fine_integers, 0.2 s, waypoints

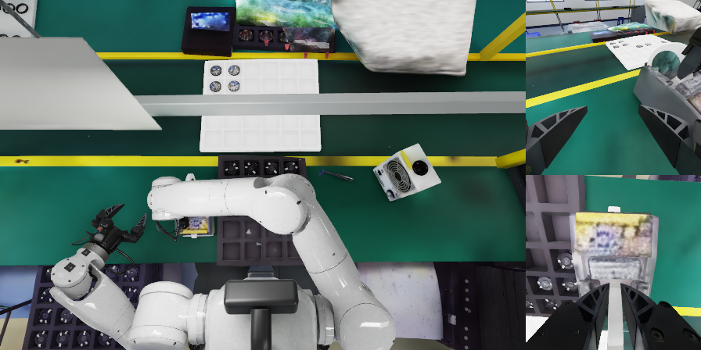R 289 238 137, 9 2 -100, -6 100 1, 14. L 255 424 145, 75 -28 -59, -36 -93 -2, 90. Camera 154 -1 1113, 23 0 -97, 0 -100 0
28889,23803,13697,-975,30481,225,1435,25494,42372,14519,26273,-5080,13345,8980

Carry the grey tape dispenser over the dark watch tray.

29387,23542,13408,-781,30472,250,0,25494,42372,14519,26273,-5080,13345,8980
